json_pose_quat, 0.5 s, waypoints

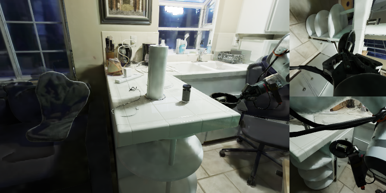R 387 -494 -27, 70 44 -56, 47 30 83, 8. Camera 295 575 341, 58 -72 -38, -78 -63 1
{"arm": {"position": [0.387, -0.494, -0.027], "rotation": [0.229, 0.426, 0.773, 0.410], "gripper": 0.008}}

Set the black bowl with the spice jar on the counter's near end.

{"arm": {"position": [0.404, -0.454, 0.103], "rotation": [0.212, 0.389, 0.789, 0.426], "gripper": 0.000}}
